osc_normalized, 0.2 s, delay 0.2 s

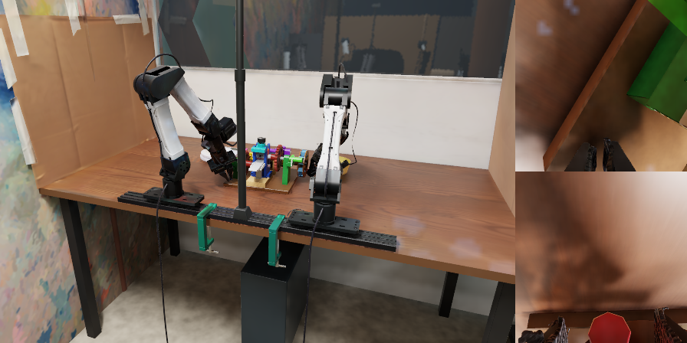R 398 -127 37, -2 51 -86, -100 -5 0, 42. L 235 155 31, 36 -16 -92, 55 -76 35, 9. Camera -982 -405 575, 88 32 -36, 34 -94 0

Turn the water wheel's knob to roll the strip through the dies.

[0.000, 0.000, 0.000, 0.000, 0.000, 0.000, 0.72, 0.000, 0.004, 0.005, 0.000, -0.008, 0.000, 0.82]
